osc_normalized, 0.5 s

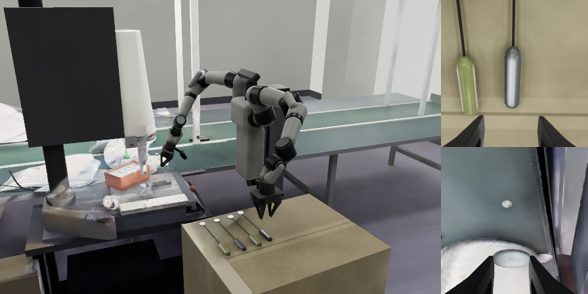R 430 -257 52, 40 -9 -91, 27 96 2, 24. L 261 627 174, 0 0 -100, -100 -8 0, 37. Base. Camera 843 1689 867, -34 -88 -34, -93 36 0

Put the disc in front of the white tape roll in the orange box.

[0.064, 0.218, 0.608, -0.003, 0.008, -0.017, 0.54, 0.000, 0.000, 0.000, 0.000, 0.000, 0.000, 0.14, 0.000, 0.000, 0.000]
